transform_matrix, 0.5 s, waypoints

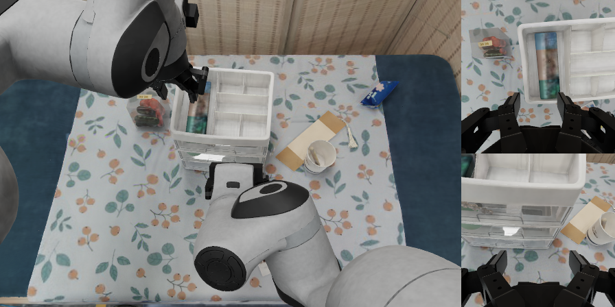R 461 -41 158, 63 -13 -76, -9 -99 10, 80. L 583 86 308, 8 -3 -100, -17 -99 2, 49. Camera 223 -18 858, 39 1 -92, -1 -100 -1
right matrix: 0.769 -0.088 0.633 0.461 -0.006 -0.991 -0.130 -0.041 0.639 0.096 -0.763 0.158; gripper: 0.080
left matrix: 0.982 -0.171 0.077 0.583 -0.170 -0.985 -0.031 0.086 0.081 0.017 -0.997 0.308; gripper: 0.049

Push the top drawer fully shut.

right matrix: 0.768 -0.088 0.634 0.462 -0.007 -0.992 -0.130 -0.040 0.640 0.096 -0.763 0.159
left matrix: 0.982 -0.172 0.077 0.583 -0.170 -0.985 -0.032 0.086 0.082 0.019 -0.996 0.308
